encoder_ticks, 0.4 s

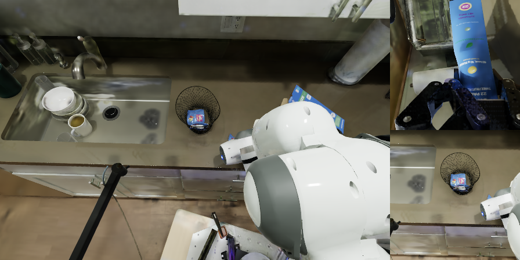R joints 38 16 -16 -145 -100 106 80, 521 -55 94, 58 -80 -13, 2 17 -98, 49. Camera 41 236 813, 45 14 -88, 29 -96 0
2479,2235,1861,403,912,3257,2956,49

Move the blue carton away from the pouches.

2522,2202,1866,283,898,3196,3018,48
